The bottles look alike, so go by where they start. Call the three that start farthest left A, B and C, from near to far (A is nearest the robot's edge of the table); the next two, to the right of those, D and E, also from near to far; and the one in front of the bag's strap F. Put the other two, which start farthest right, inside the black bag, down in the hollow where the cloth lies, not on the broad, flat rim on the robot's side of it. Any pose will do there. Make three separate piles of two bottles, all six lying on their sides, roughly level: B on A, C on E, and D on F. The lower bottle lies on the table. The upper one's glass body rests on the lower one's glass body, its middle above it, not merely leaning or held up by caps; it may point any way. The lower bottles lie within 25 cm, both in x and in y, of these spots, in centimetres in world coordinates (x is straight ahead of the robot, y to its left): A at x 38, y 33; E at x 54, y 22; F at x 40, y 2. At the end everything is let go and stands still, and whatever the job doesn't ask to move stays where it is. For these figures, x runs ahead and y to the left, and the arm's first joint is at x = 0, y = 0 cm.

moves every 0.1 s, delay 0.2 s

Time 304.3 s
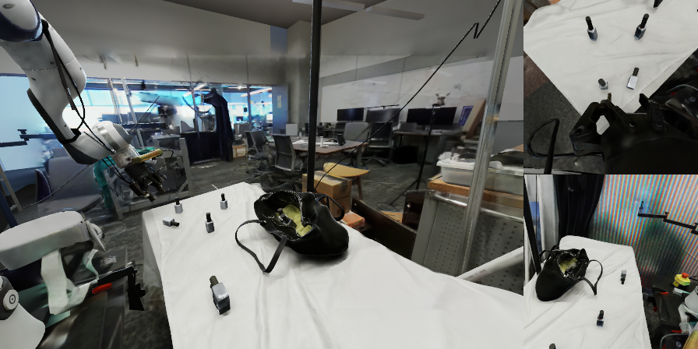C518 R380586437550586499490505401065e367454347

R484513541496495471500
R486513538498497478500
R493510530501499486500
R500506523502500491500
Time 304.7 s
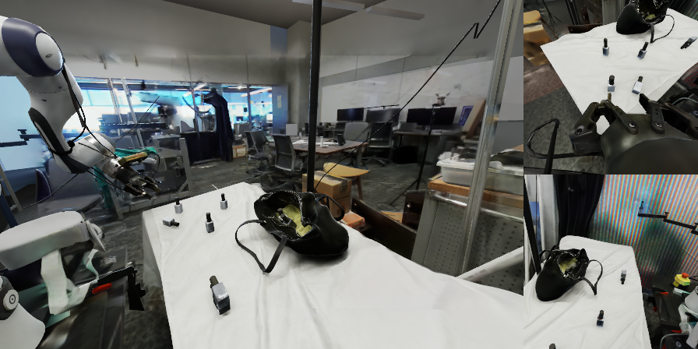C518 R373587444576565498499498400065e358465361

R503502517503500494500
R504500513503500496500
R502500510503499496500
R501501508503499496500
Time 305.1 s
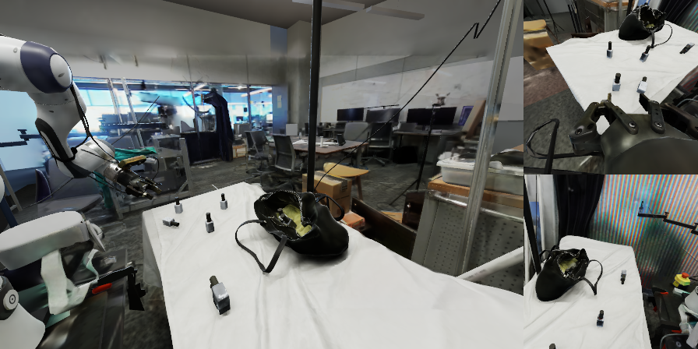C518 R372589449580560497499497400065e355471367

R500502506502499497500
R499503504
R499502502
hold
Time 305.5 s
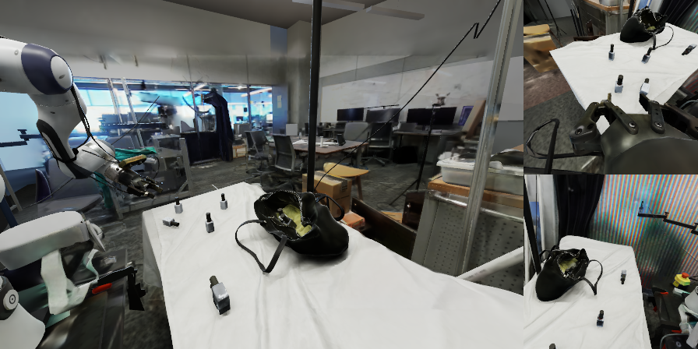C518 R372589451582558499500499400065e354472367

hold
hold
hold
hold
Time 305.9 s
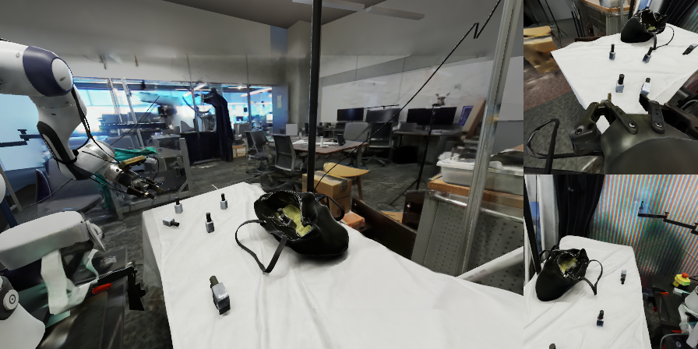C518 R372589451582557499499500400065e354473368

hold
R511509499500502500500
R522518499500504500500
R533529499500505500500
R538538500500505501500
R539543501500503502500
R538544502
R532540502
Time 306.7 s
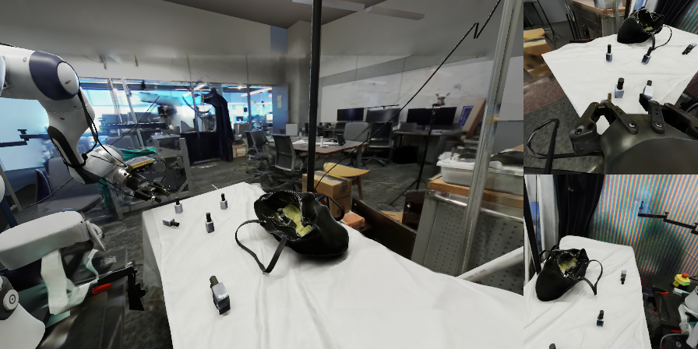C518 R381595450583555495495499400065e355476370

R527535503501499503500
R515524503501499503500
R506514504501499503500
R499507504501499503500
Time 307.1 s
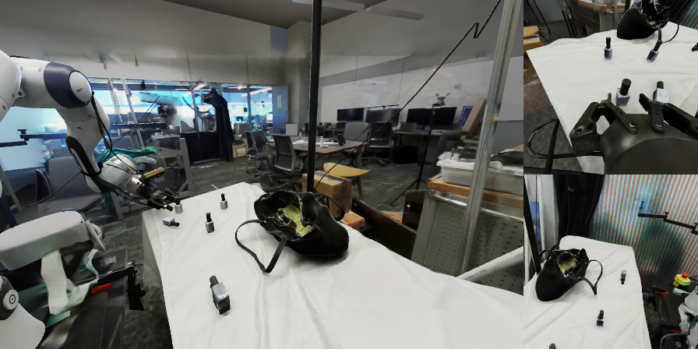C518 R393605449583555494494499400065e359481374

R496504504502499503500
R496504503
R497505502
R498504501
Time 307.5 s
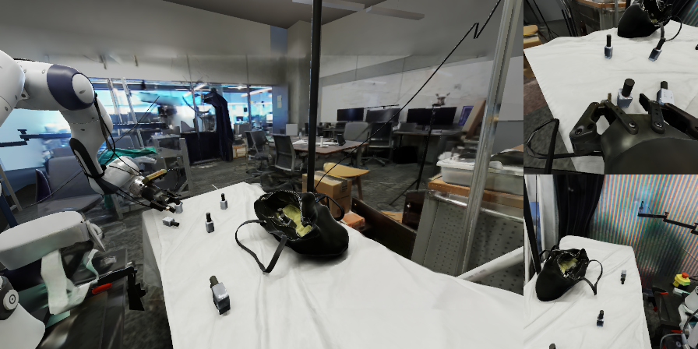C518 R394607450583556494494499400065e360482375

R499503500
R500502499
R501501498
R501501498
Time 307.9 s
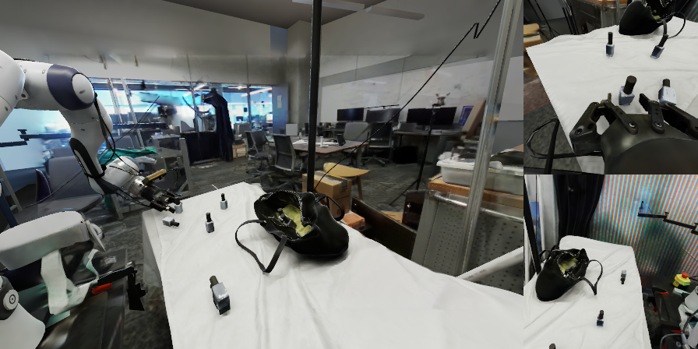C518 R393608451582557496494500400065e360482375

R501501498
hold
hold
hold
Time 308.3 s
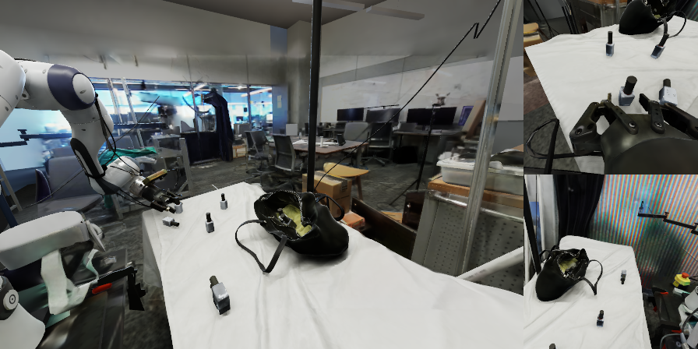C518 R393608451582558495494500400065e360482375

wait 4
R500499500500500499460
R500499499500500499460
R500499499499500499460
R500499499499500500460
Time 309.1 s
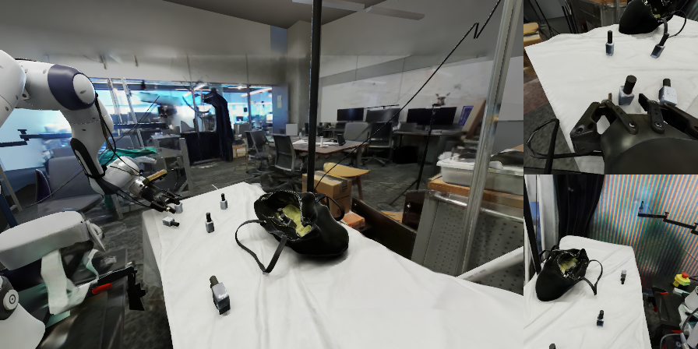C518 R393608450582558496494500400058e360482375

R500499499499500500460
R500499499499500500467
R500499499499500500473
R500499499499500500473
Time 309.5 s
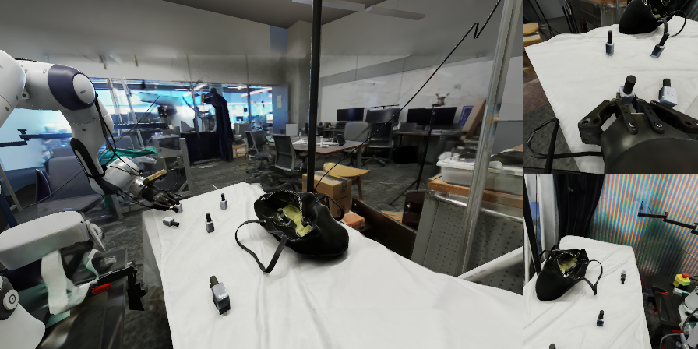C518 R393608450582558496495500400027e360482375

R500499499499500500473
hold
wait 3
R500487499500501501490
R500476499501501502490
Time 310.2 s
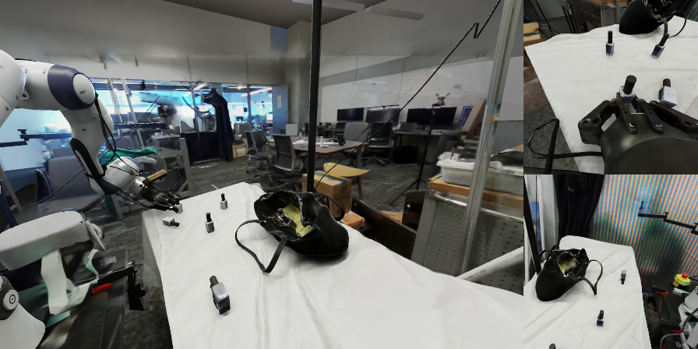C518 R393608450582558496495500400027e360481375

R499467497504504513490
R499461493506506524490
R500461489509507535490
R502462484511508540490
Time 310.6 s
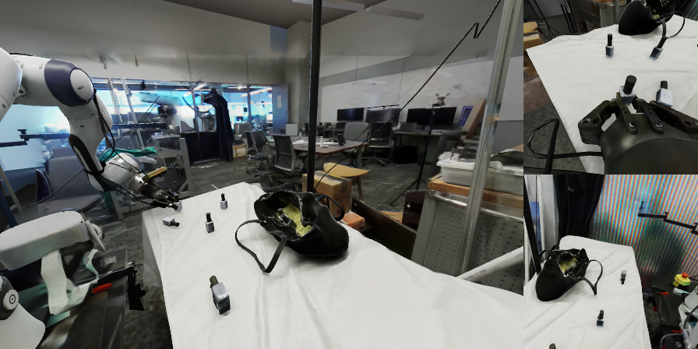C518 R392604451579562495493501400027e362477372

R503467478513508541490
R501473473513508541490
R498480470513508540490
R496483470513508540490
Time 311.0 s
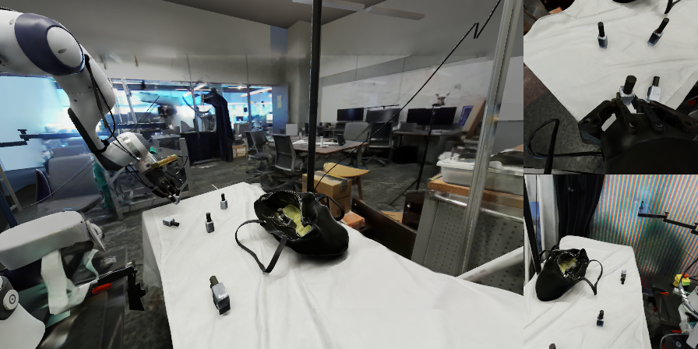C518 R393594448548588496482505402027e373463359

R496486471514508539490
R497487472514508538490
R500489472514509537490
R502491473514509537490
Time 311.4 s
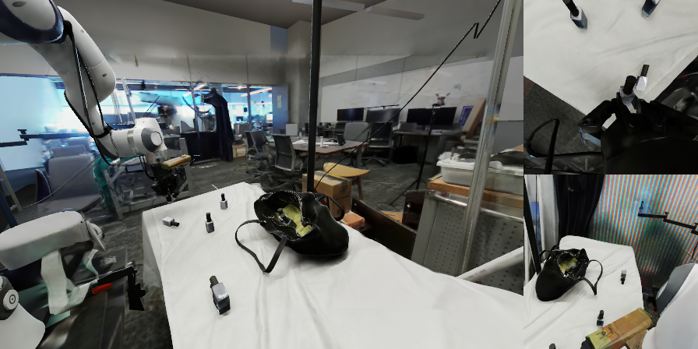C518 R392591440506600503471505404027e381454345

R504494474514509535490
R505496474514509534490
R505497477511507527490
R505497483509505521490
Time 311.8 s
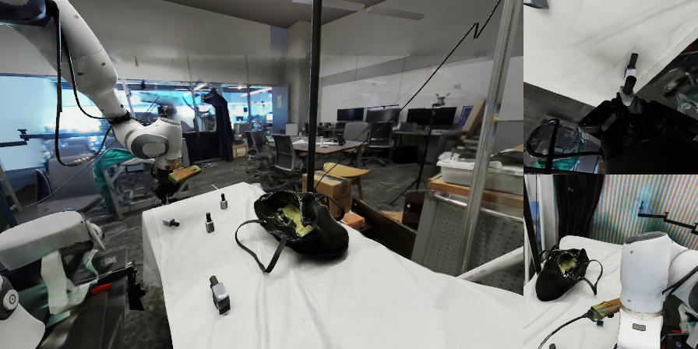C518 R390590430467593516461502408027e387451336

R502496494506503512490
R499496502504502507490
R498496507502501503490
R498496509
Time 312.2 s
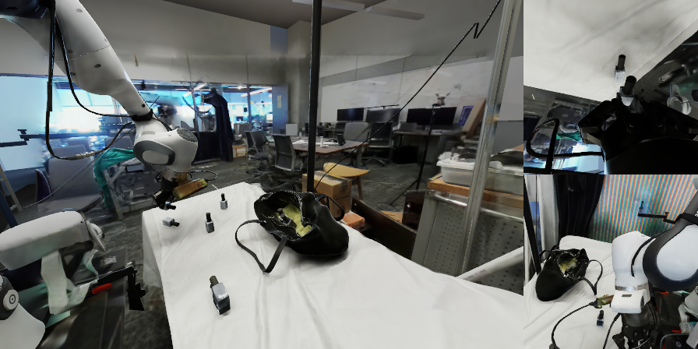C518 R392590423450583524456499410027e391451332

R500496508
R503497507
R504497507
R504497506
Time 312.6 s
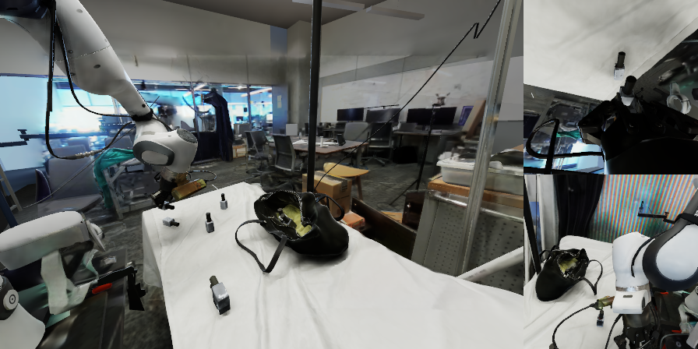C518 R391589423448582524457499410027e391451332

R503498505
R502499503
hold
hold
